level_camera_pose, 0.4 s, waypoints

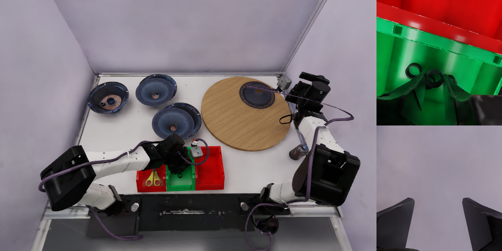R 520 584 541, 37 23 90, 12 -97 20, 70. L -24 813 271, 56 81 14, 31 -5 -95, 23. Camera 856, 0 86 51, 100 0 0
R630646385537523590512403520070 L494703318556581514531495405023

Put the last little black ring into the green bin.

L496702317559580513529494405007
